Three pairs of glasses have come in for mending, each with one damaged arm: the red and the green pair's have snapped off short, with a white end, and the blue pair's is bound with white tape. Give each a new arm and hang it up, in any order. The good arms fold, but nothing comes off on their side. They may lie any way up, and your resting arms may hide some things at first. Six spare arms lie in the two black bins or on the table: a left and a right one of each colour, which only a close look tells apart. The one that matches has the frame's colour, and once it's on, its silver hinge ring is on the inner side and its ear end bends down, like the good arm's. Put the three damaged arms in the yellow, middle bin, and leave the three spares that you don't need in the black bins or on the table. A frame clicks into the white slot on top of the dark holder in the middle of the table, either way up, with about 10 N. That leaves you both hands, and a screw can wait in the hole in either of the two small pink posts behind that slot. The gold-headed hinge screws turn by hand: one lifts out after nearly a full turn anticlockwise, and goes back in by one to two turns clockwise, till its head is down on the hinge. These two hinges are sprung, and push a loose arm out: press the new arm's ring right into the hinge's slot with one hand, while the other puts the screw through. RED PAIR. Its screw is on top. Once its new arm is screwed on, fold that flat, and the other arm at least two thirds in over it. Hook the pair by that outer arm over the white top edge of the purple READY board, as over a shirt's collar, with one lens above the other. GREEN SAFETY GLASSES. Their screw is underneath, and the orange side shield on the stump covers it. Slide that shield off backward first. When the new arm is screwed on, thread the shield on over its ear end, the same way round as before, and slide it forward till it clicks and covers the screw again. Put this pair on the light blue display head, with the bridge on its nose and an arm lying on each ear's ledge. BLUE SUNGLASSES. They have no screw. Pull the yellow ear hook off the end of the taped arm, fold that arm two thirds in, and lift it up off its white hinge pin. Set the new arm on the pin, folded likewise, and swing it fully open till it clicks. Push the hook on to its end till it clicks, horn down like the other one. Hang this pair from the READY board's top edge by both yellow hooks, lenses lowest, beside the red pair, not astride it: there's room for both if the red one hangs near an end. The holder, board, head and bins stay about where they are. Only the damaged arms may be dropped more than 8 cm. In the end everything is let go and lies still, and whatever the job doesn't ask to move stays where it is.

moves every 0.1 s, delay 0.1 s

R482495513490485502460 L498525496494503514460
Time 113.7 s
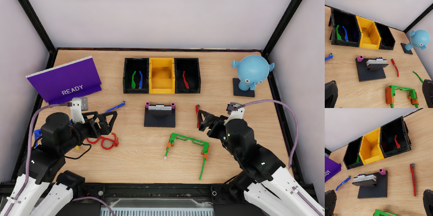C560 R544683351469541586586550507094 L456674347555535576578445469093

R464489526480470504460 L496550491487507527460
R448482536472458506460 L494572487482510540470
R432474535470447510463 L491582484480512546495
R423471523470440514468 L487583483481512549500
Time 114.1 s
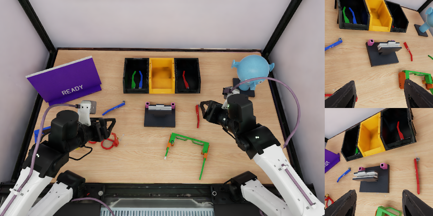C560 R539683362457559569584553507041 L457687345550556566586459470051

R428469516470440516485 L482583484482512551500
R434469513469441516500 L483569493488508540500
R439467509467442516500 L486553502494505528500
R459475494475458513500 L489526507501501515500
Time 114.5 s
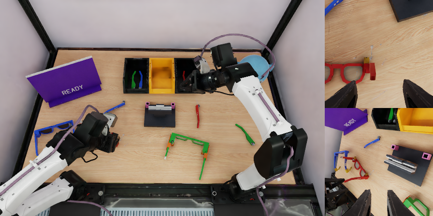C560 R518678378428567517569567529018 L455713340526586544592491463050

R479484475481473510500 L495505510505501506500
R494485462486484507500 L498494510507500502500
R498480467492491506500 L499495508505500501500
R496479480497494506500 L498496506504500501500
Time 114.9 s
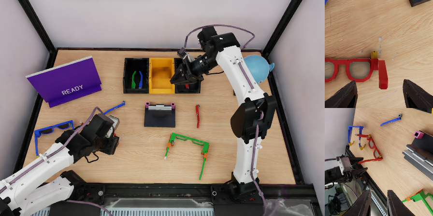C560 R511677379424563486557576532018 L454718341520588542592498462050

R495482486499496506500 L498496505504500501500
R495483489499497505500 L498497504503500501500
R495487492500498505500 L499497502
R496489494500498503500 L499498501
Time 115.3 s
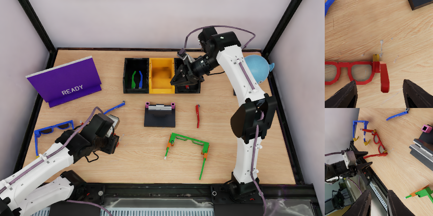C560 R511675376422561482554578532018 L453718342519587545592499461050

R498493497
R499495498
hold
R501503501
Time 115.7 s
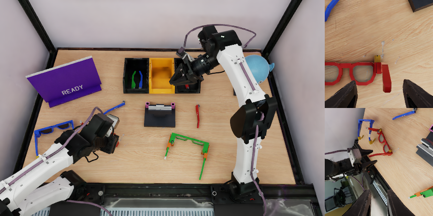C560 R510672375421559481551579533018 L453717342519587546592500462050

R501503501
R501503501
R501503501
R501503501
R501503501
R501503500
R501503500
R501503500
R501503500
R501502500
R501502500
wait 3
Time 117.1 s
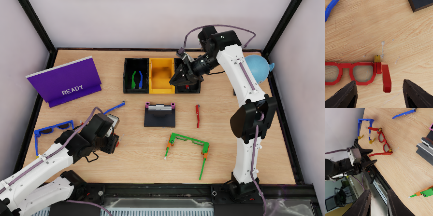C560 R510672375421559481551579533018 L453717342519587546592500462050

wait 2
L503507503501500500500
L505513506
L506517508
L507517509502500500500
L507513510503500500500
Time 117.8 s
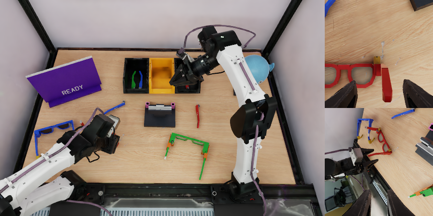C560 R510673375422559481552579533018 L454720343518587545592500462050

L506510510503500499500
L505507510504500499500
L504508509503499499500
L503509508
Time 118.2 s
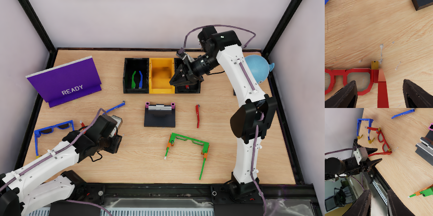C560 R510673375422559481552579533018 L455724344519587545592500461050

L502509508
L501506507
L501504505
L501502504
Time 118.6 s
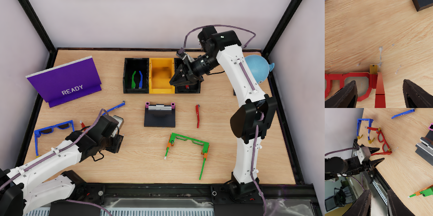C560 R510673375422559481552579533018 L456725346519587546592500461050

L500503503
L499503502
L499503502
L499503501
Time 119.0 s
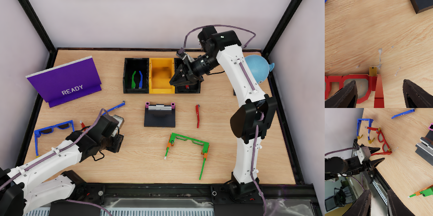C560 R510673375422559481552579533018 L456725346520586546592500461050

L499502501
L499501501501500501460
L499500501501500501460
L499500501500500501463
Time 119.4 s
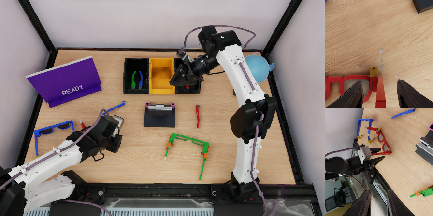C560 R510673375422559481552579533018 L456726346519586547592501462024

L499500500500500500488
L499501498499500501495
L499501497499501501495
L499501498499501501495
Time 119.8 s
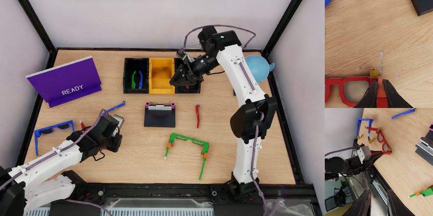C560 R510673375422559481552579533018 L456726347519586548592501462005

L498501498
L499501498
L499501498
L499501498
L499501498
L499501498
L499501498
L499501498
L499501498
L499501498
L498501498
L499501498
L499501498
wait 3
R489508498500500500518 L499491499
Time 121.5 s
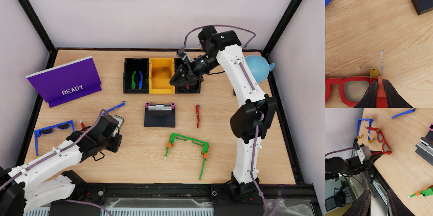C560 R510673375422559481552579533018 L456726347519586548592501461005

R479516496500500500518 L499481499
R475519495500500500512 L502464500500500499495
R474516497 L508448504503501497495
R483508503504501501500 L529434513512507489495
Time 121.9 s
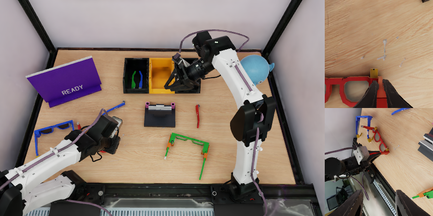C560 R506677372422559479552580530035 L454724344515589543592503461005

R491503506504501501500 L546430517519513482495
R496499505504501501500 L558433516523518479495
R497499503 L566432517524521476495
R497499502 L572423522527521473495
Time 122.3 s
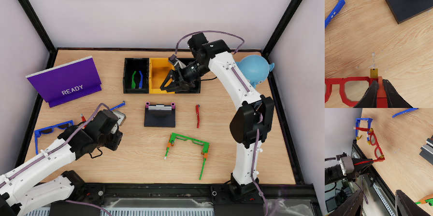C560 R503679373421559481552580531035 L461711344526584547588500452005

R498500501 L576415525529522470495
R498501500 L577411525531523468495
R498501499 L578409523531523468495
R499501499 L578406521531524467495
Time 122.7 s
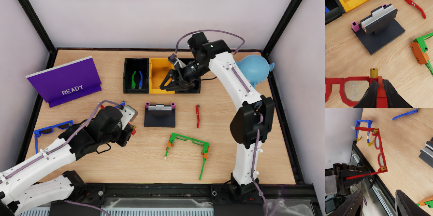C560 R503679374421559482552579533035 L477699347548570552577496436005

L579401519532524467495
L561412515527519471495
L543425511523513476495
L527437506518508480495
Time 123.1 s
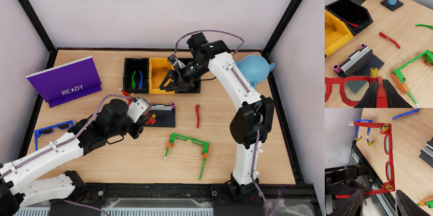C560 R503679373421559482552579533035 L492688351567554552564495423005

L521445505515506483495
L518449505513505484495
L517450505513504485495
L516453505512503485495
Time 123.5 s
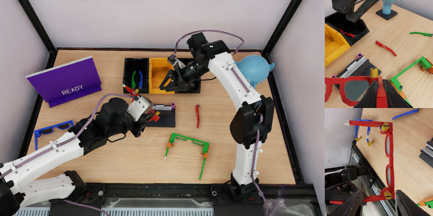C560 R503679373421559482552579533035 L495684351571548551560495421005

L513460505510502488495
L509471504508501490495
L505480503506501493495
L503487503504500495495
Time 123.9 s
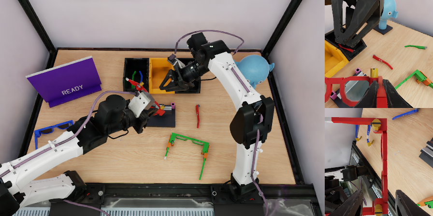C560 R503679373421559482552579533035 L498675352576538553558496419005

L501493502503500497495
L500497501
hold
L498503500
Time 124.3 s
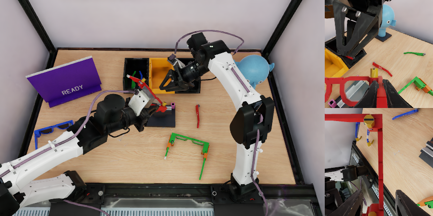C560 R503679373421559482552579533035 L499672353578534553558496418005

L498504500
L498505500
L498505500
L499506500
L499506500
L499505500
L499505500
L499505500
L499505500
L499505500
R492505500 L499505500
R486510500 L499505500
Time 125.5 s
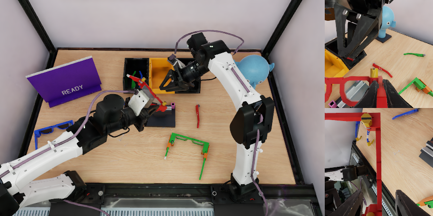C560 R503679373421559482552579533035 L499672353578533553557497418005

R484512501500501501500 L499504500
R482514501 L499502500
R484512502
R486508503
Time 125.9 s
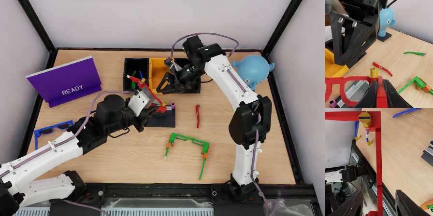C560 R499682372422559480552580532035 L499673353578534553557497418005

R489505502
R490505502
R490504501
R490505500
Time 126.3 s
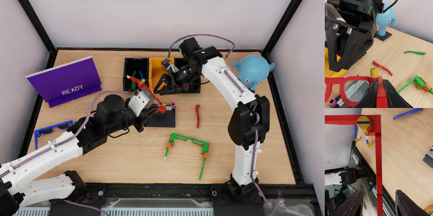C560 R497684373421558481551580532035 L499673353577534553557497418005

R489507499
R490506500
R492504501
R495501502
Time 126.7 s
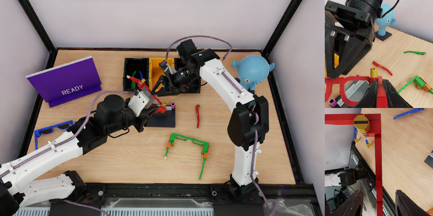C560 R495685372421558481551580532035 L499673353577534553557497418005

R496501502
R497502501
R497501501
R498501500
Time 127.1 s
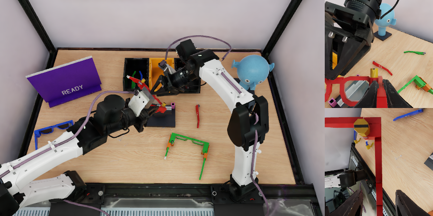C560 R494686373421558482551580532035 L499673353577534553557497418005

hold
hold
R500500500501500500465
R500500500500500500465
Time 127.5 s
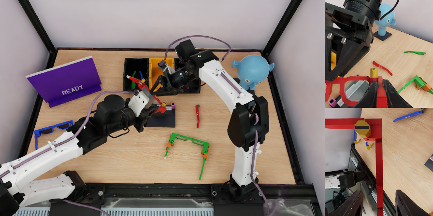C560 R494686373421558483551579533028 L499673353577534553557497418005

R500500499500500500481
R500499499500500500495
R500500499500500500495
R500500499500500500495
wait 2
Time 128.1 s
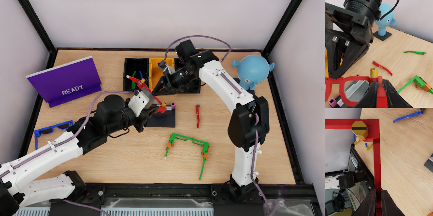C560 R494686373421559483552579533006 L499673352578534553557497418005

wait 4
L501499500500500500529
L501499500500500500529
L501499500500500500525
hold
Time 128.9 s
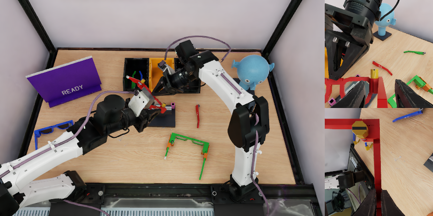C560 R493686372421559483552579533006 L499673352578534553557497418033

L488495492
L477491484
L466488477
L461492473497500502500
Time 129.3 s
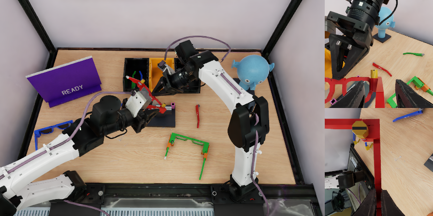C560 R493686372421559483552579533006 L496669350578531554557497418033

R503507503512488494495 L461503473495500505500
R506514506523476489495 L463512473492501508500
R508521510533466484495 L475517480492501508500
R509533510537461481495 L486518488493501507500
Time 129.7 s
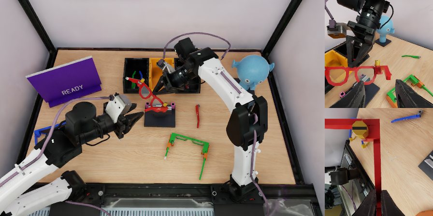C560 R494685374425564484551572548006 L484662343578527556558498419033

R513543505537459477495 L497516494494502506500
R516543505538458475495 L501514498494502505500
R515539509540457476495 L501512499495501504500
R515536514541456476495 L501509500496501503500
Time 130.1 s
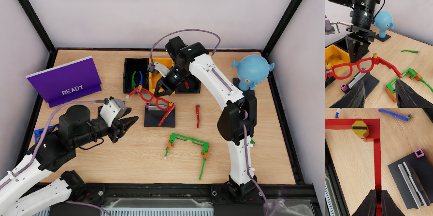C560 R496693375444582486536539585006 L481663340578531554558498418033

R513538515533464480495 L500506500497501502500
R511541514526473484495 L500503500
R508532512516483490495
R504516512512490495495
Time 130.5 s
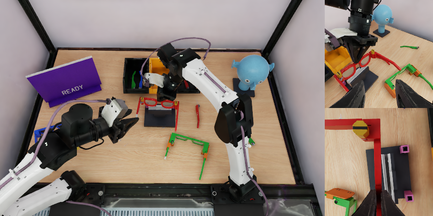C560 R500704376463593494509510599006 L481665340578534553557496418033

R499499513510494499495
R498497510507497500495
R499497506505498499495
R499497505504498500495
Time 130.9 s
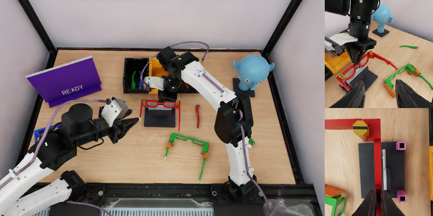C560 R501707378466594498504504600006 L481665340578534552557496418033

R499497504503499500495
R499497503
R499497502
R499497501
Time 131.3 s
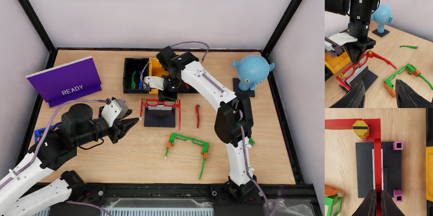C560 R501707379466594499503502600006 L481665340578534552557496418033

R499498500
R499498500
R499498501
hold
hold
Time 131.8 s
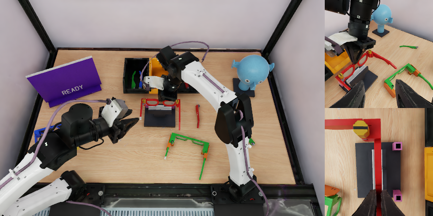C560 R501706379466594500503501600006 L481665340578534552557496418033

hold
hold
hold
hold
hold
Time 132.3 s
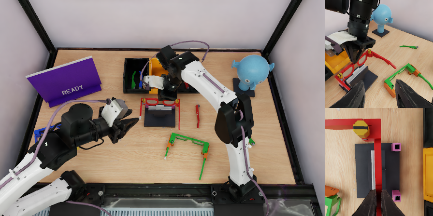C560 R500706379466594501503500600006 L481665340578534552557496418033

R500502499
R499503495499499498495
R498504492499498497495
R498508492499498497495
R499513494
R502517497
R503521499
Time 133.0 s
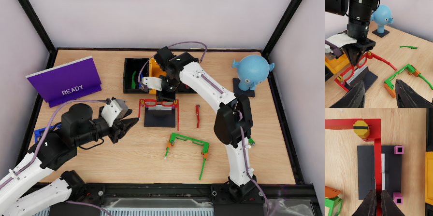C560 R499706378466594500501500600006 L481665340578534552557496418033

R504524499
R503524500
R503521501
R503520501
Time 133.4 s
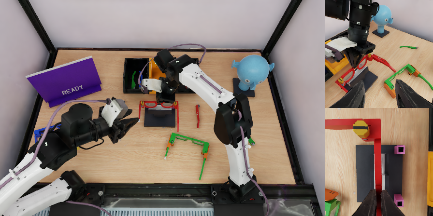C560 R499709378466594500501500600006 L481665340578534552557496418033

R504522500
R505525499498500498495
R504526499
R503522501
